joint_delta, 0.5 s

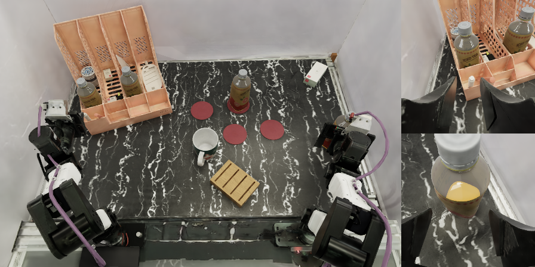R joints -27 61 18 20 -4 -1, 291 -440 99, 85 -36 -39, -39 -92 1, 91. L joints 34 70 26 39 33 6, 348 435 190, 100 3 -7, 3 -100 -6, 34. Camera -178 -3 938, 51 3 -86, 0 -100 -3

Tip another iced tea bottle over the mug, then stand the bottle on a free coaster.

R505648561612505507499 L500500500500500500499
